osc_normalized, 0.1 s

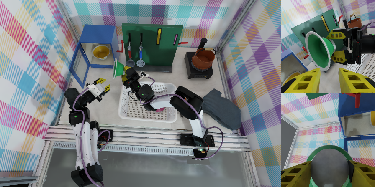R 315 144 251, 75 60 28, 10 32 -94, 54. L 217 226 272, 76 -65 -5, -61 -68 -41, 27. Camera -182 30 944, 46 2 -89, 5 -100 0

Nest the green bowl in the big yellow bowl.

[0.000, 0.002, -0.003, -0.004, 0.001, 0.000, 0.73, 0.000, 0.000, 0.000, 0.000, 0.000, 0.000, 0.40]
